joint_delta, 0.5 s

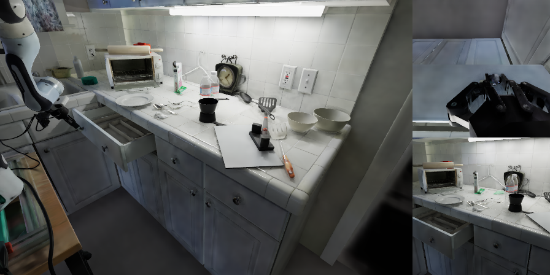R joints 51 41 4 -117 -79 154 127, 356 467 -136, 45 -1 -89, -2 100 -2, 32. Camera 133 -776 419, 62 60 -51, 70 -71 1

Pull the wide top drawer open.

R575449532399487485621468
